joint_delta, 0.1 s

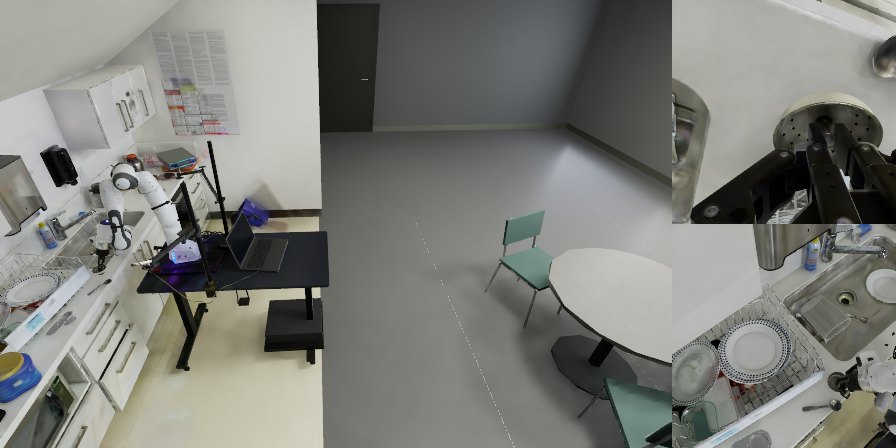R joints 23 13 -3 -161 1 199 -1, 438 154 79, 38 13 -92, -33 94 -1, 14. Camera -948 1936 1553, -5 -83 -56, -100 6 0

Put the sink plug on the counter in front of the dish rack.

R495533506505495542506486
